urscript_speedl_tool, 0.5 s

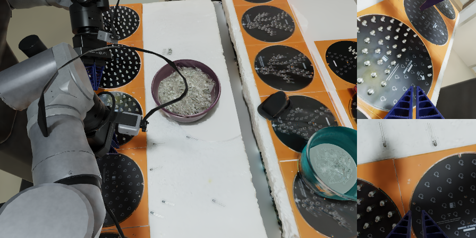R -159 591 211, 26 96 -8, -7 -6 -100, 14. L -240 583 398, 15 44 -89, -64 -64 -43, 6. Camera 643, 0 89 45, 100 0 0

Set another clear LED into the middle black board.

speedl(in_tool([0.086, 0.070, 0.030, -0.03, 0.44, 0.10]), a=5) # right
rq_move(221) # right
speedl(in_tool([0.000, 0.000, 0.000, 0.00, 0.00, 0.00]), a=5) # left
rq_move(240) # left
